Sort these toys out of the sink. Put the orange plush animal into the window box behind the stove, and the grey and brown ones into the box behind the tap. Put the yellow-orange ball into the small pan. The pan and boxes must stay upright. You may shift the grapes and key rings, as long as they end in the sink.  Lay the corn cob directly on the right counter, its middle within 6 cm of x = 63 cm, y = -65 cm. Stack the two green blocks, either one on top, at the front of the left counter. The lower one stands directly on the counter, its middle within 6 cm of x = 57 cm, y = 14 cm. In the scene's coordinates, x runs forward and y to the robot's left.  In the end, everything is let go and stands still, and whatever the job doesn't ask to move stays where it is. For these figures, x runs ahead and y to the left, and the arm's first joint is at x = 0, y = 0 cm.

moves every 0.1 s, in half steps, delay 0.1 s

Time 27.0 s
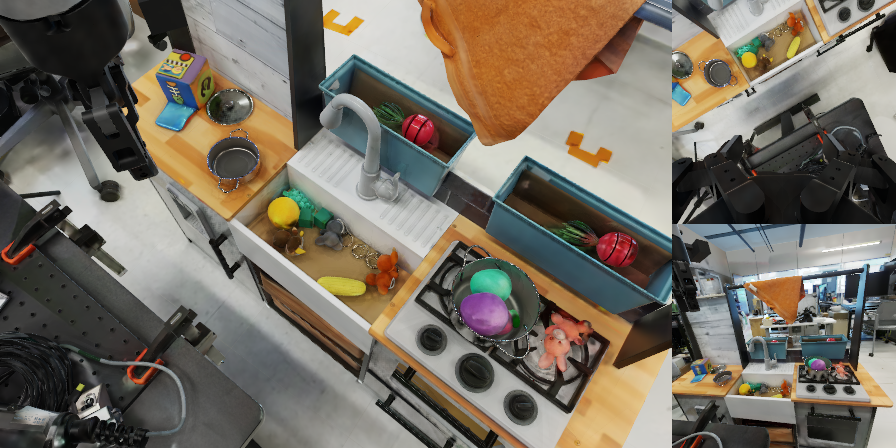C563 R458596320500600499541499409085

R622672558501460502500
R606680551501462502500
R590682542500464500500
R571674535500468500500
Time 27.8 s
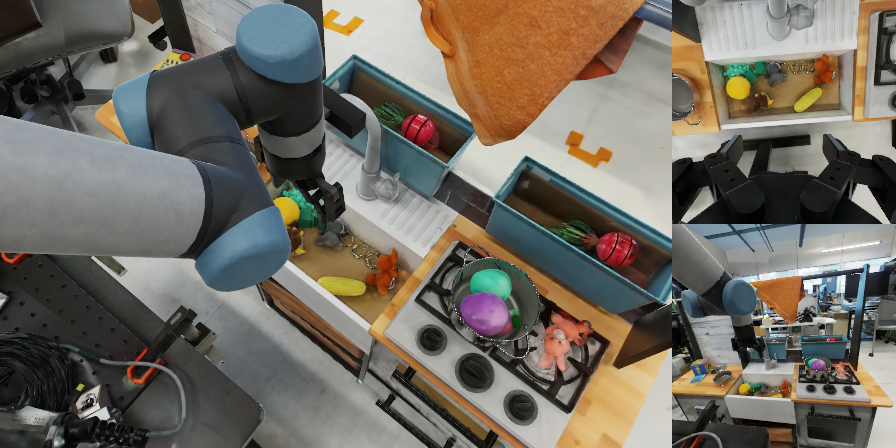C563 R490653335500600500575500433085

R504530502
R500510500
R497504499
R496504498
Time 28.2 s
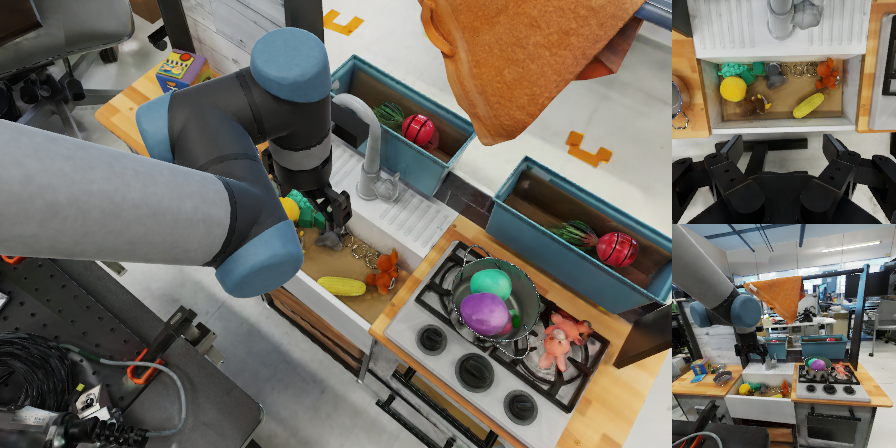C563 R491659336500600500577500436085

R496504498
R497504499
R497504499
R497502499
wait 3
R503510498499504498500
R518534492496518498500
R538566482493536495500
R554596473490550492500
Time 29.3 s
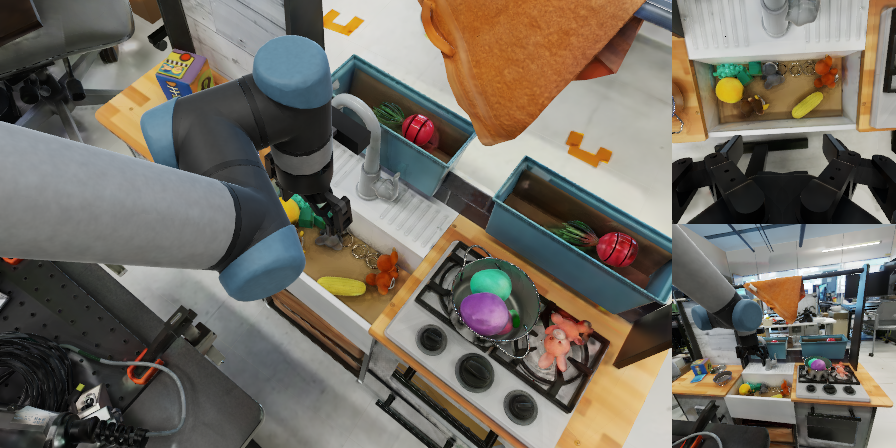C563 R493663335501600498573498431085

R560614465488558488500
R557620459487562486500
R550614459487560486500
R538594466490548487500
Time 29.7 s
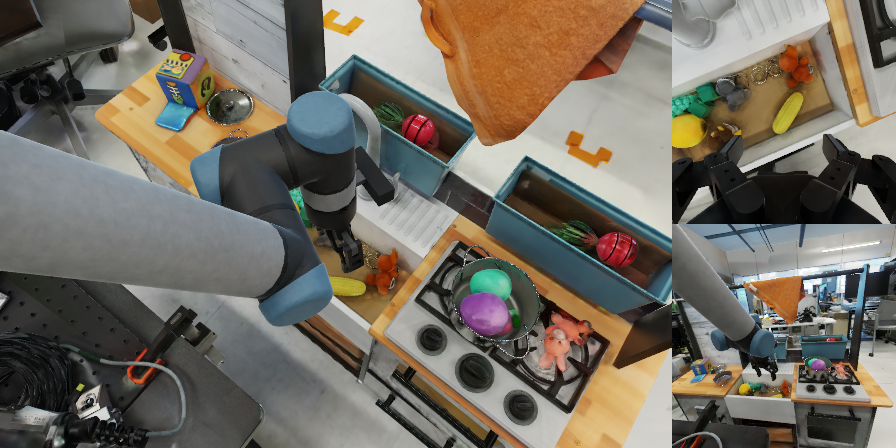C563 R502683329505599490544489411085

R525562476495532491500
R515528489498514497500
R507506496
R504500500
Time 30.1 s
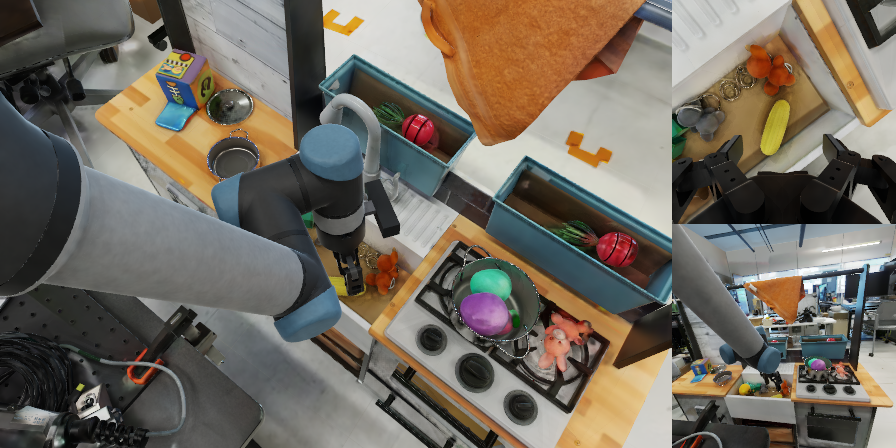C563 R506693325507599485527484405085

hold
hold
hold
R500506504494508494461
R498514508488516491461
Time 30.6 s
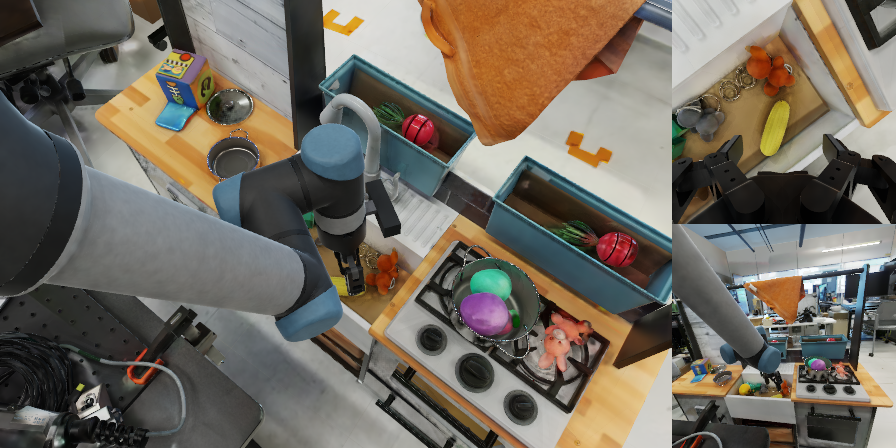C563 R506693325508599485526483405085

R495520512484520489462
R494522510485520490476
R495526507486518492490
R497530506486518492500
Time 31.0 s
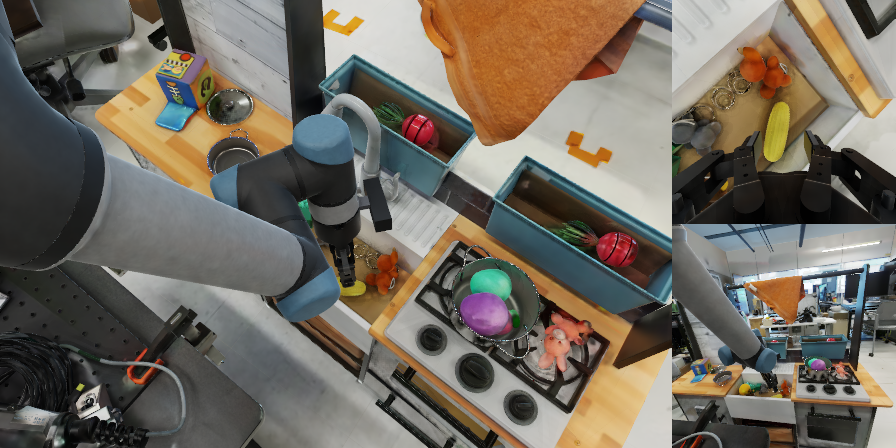C563 R506696326511596475514474405047

R498534504486516492500
R498522504490512494500
R497522499494508497500
R499524498495506499500
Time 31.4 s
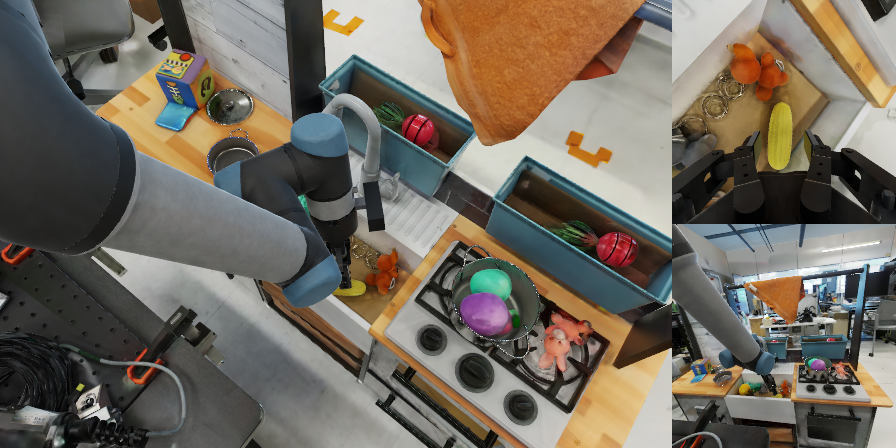C563 R505701327513593467504466406046

R500534496494506497500
R501524497496504498500
R499518498499504498500
R499514498
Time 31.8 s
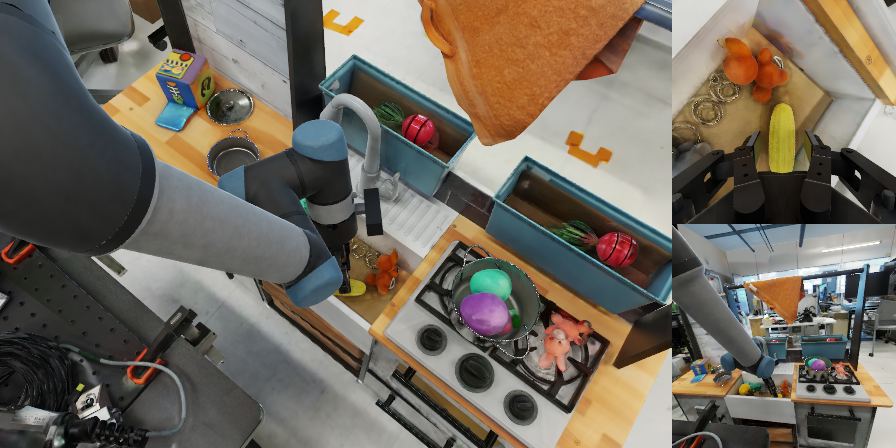C563 R506706326513592463500463407046

R501516497497502499500
R501516495
R502516496
R501516495
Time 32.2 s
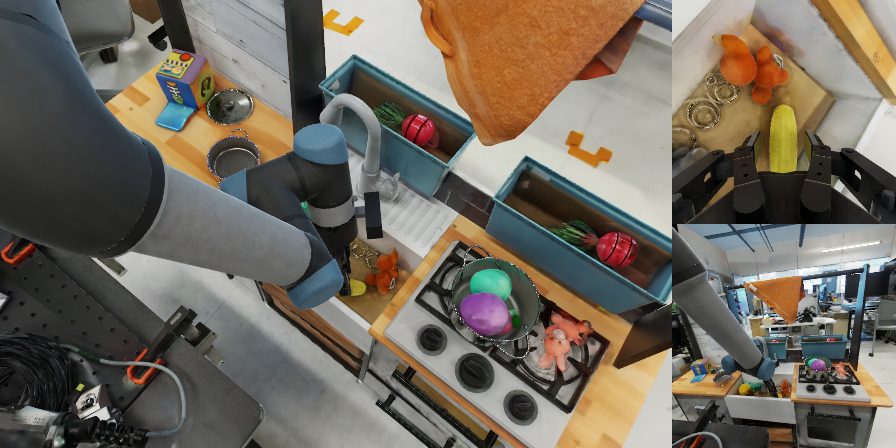C563 R506708326513592462499462407046

R501510497
R501506497
R500502500500500500460
R500502500500500500460
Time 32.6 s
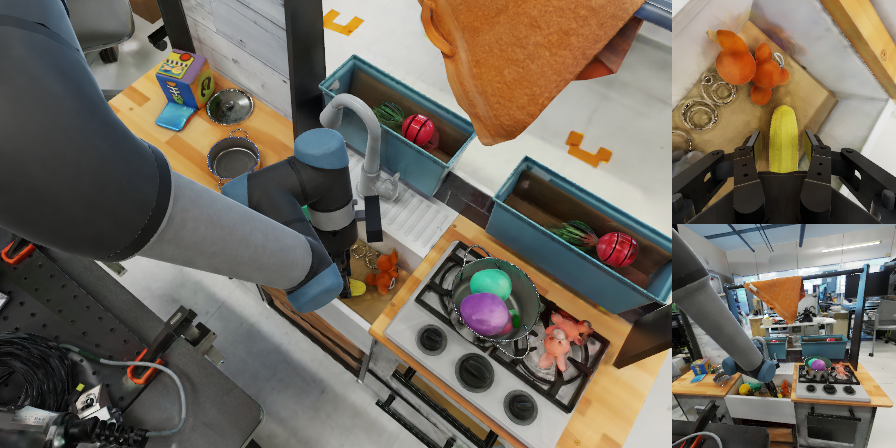C563 R506710325513592462499462407046

R500500500500500500460
R500500500500500500468
R500500500500500500472
R500500500500500500472
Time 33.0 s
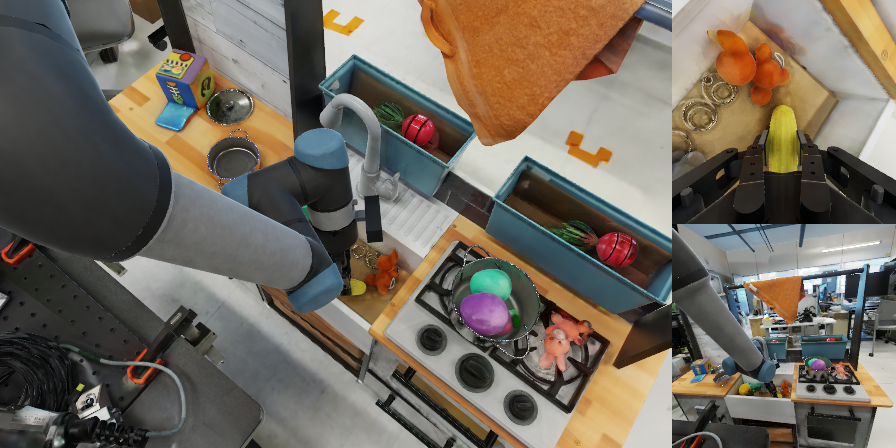C563 R506710325513592462499462407028

R500500500500500500472
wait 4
R498494501
R499490503
R499478505501500502490
R500470507504500502490
R501462509505500504490
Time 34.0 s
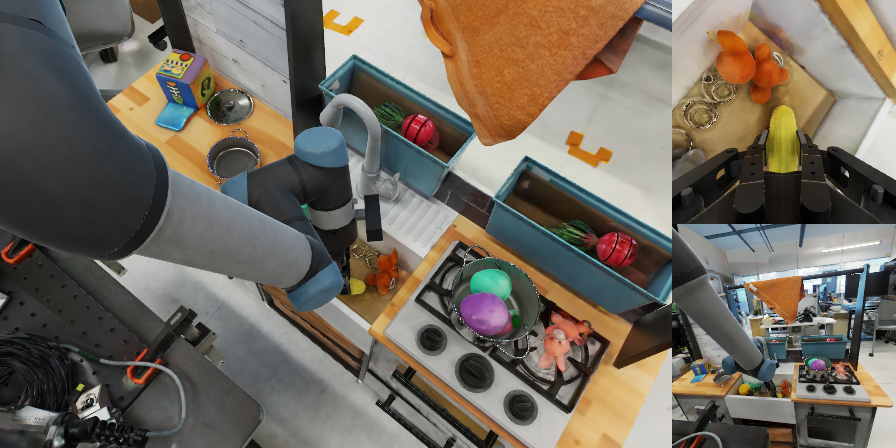C563 R506709325513592462499462407028

R501462509507500508490
R502462508509498511490
R504462507510498513490
R506466506515498517490
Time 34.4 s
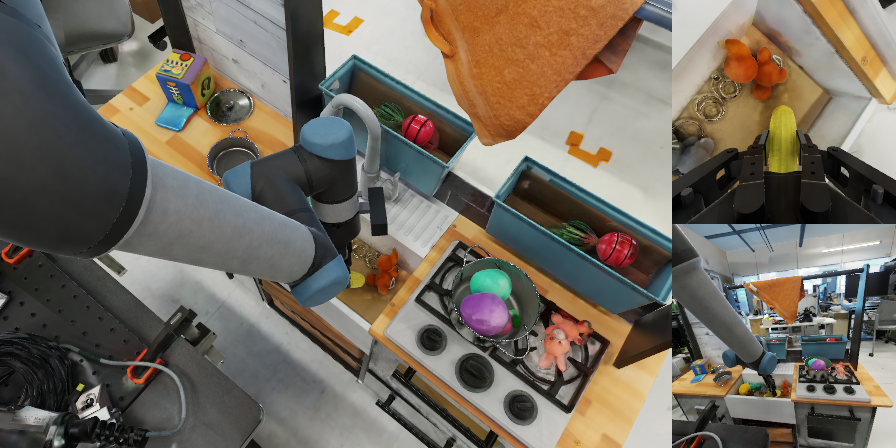C563 R505703326508594466502466406027

R507472505517498520490
R509474504520498523490
R509474504518498522490
R508478502513498514490
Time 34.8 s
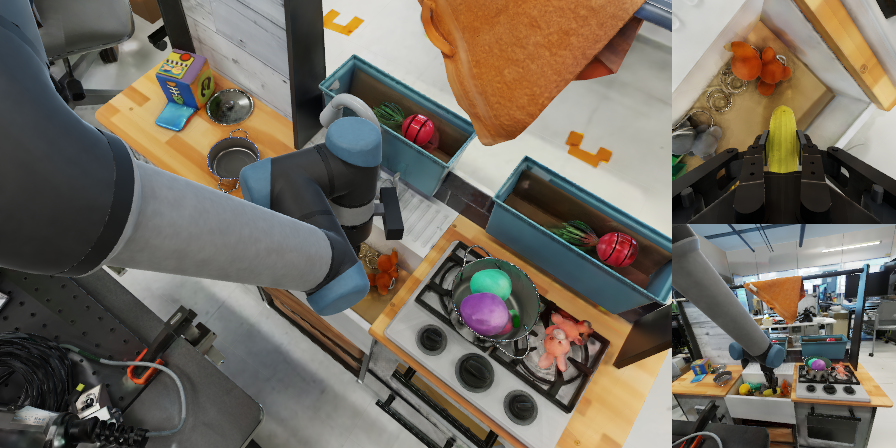C563 R506699327495597476507476403027

R506486503506498506490
R505492501
R504492502
R504492502
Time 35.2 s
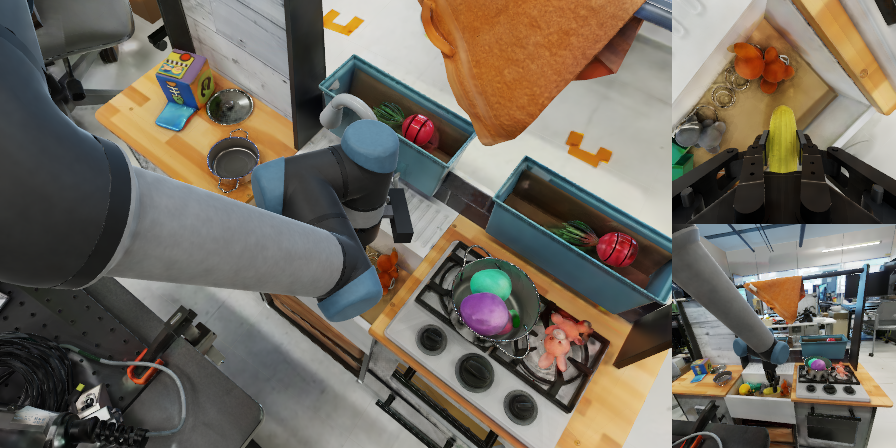C563 R506698327491597479508480402027

R504494502
R501496502
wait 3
R513482495502498499490
R544440481505492497490
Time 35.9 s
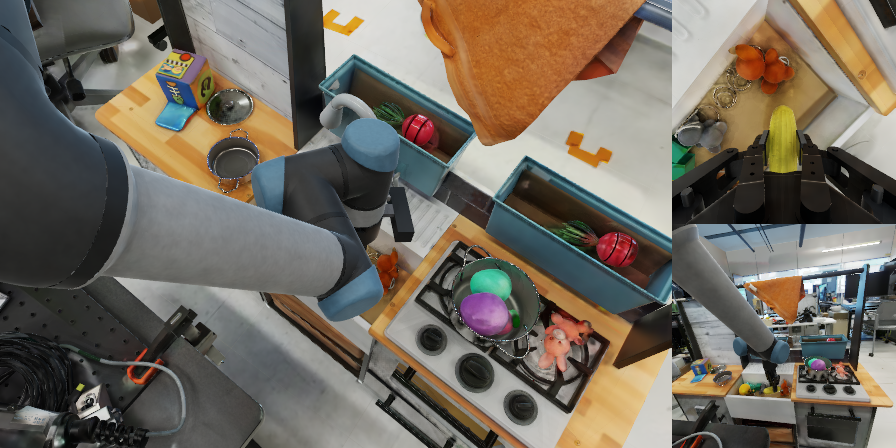C563 R507697327491598480509481402027

R583380460510484494490
R613326436515476489490
R623292417515472486490
R616280402514470485490
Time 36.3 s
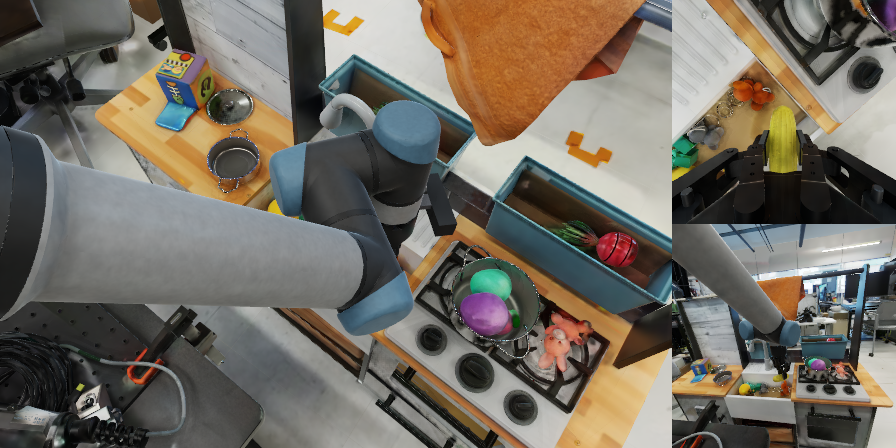C563 R522675319497599486518486403027

R595292400511470487490
R569326411506474487490
R541386439504484491490
R518448471501494495490
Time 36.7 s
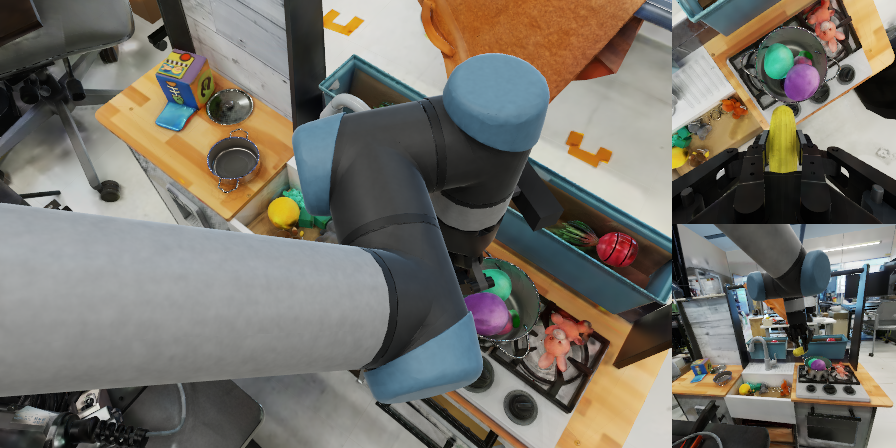C563 R538640303508599492534490406027

R505486493
hold
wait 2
R512504497500498500490
R548518488501494497490
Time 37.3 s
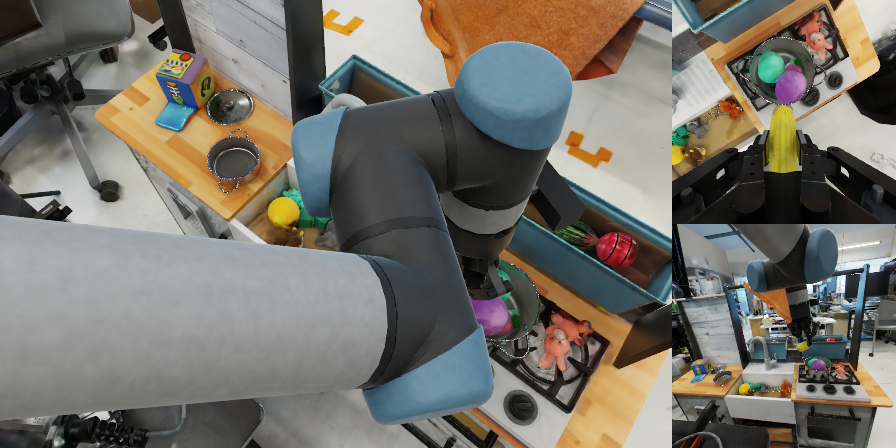C563 R539636300509599493535490407027

R598540473501490495490
R642564454501484490490
R670586435502480487490
R681604417501476486490
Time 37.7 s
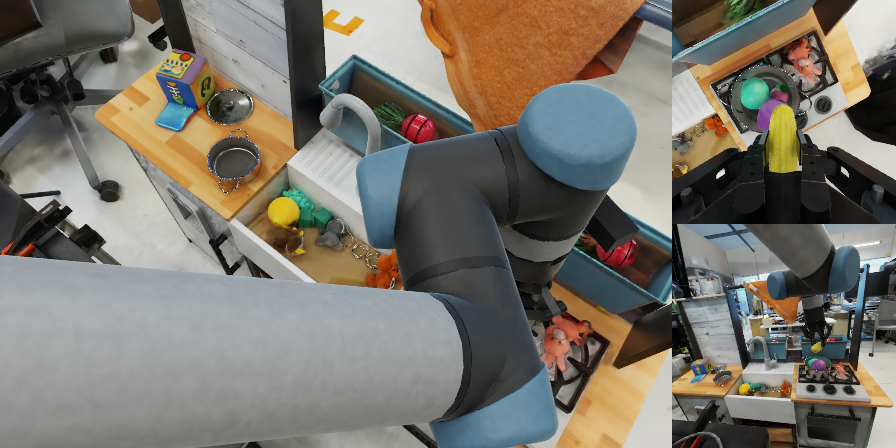C563 R558642295514599495542489410027

R677618403500476484490
R662624396498476485490
R638622396496478486490
R608612404496480489490
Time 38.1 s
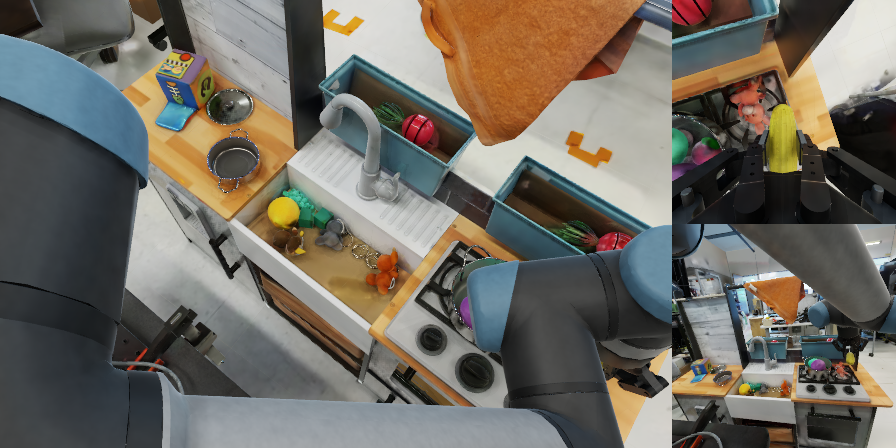C563 R589661278525597497553484417027

R576592421495486491490
R544564449497490495490
R517534478
R501518495
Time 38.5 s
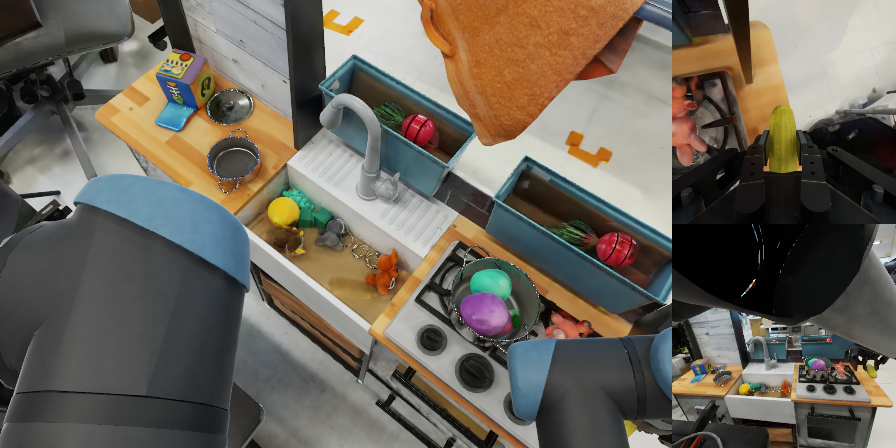C563 R602674265531595497559479422027

R497512499
R497512499
R497508499
R497504499
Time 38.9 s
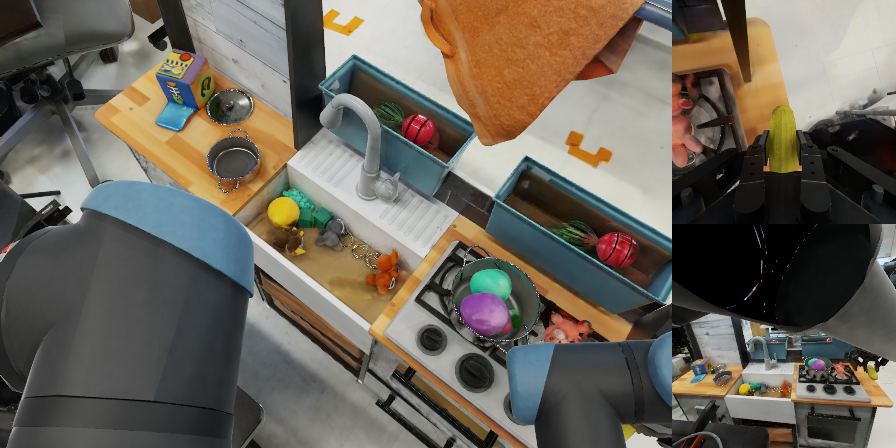C563 R603676265531595497559479423027

hold
hold
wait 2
R502512499
R503524501
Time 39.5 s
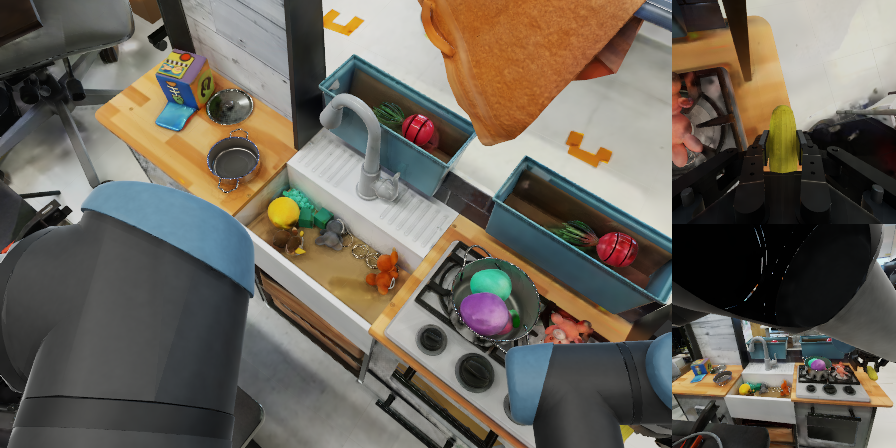C563 R602676265530595497560479423027

R504530500
R504530500
R504530500
R503530501
